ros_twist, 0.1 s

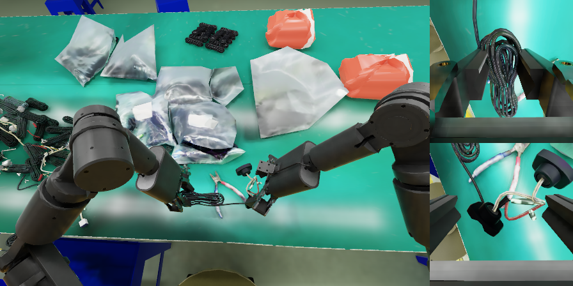R 453 -98 123, 2 40 -92, 93 -35 -13, 78. L 435 85 93, -3 -21 -98, 100 -10 -1, 29. Camera 297 -23 635, 50 6 -86, 4 -100 -4

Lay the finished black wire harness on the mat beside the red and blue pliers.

right_twist: {linear: {x: -0.040, y: 0.257, z: 0.041}, angular: {x: 0.19, y: -0.39, z: 0.91}}
right_gripper: {position: 0.078}
left_twist: {linear: {x: 0.000, y: 0.000, z: 0.000}, angular: {x: 0.00, y: 0.00, z: 0.00}}
left_gripper: {position: 0.000}
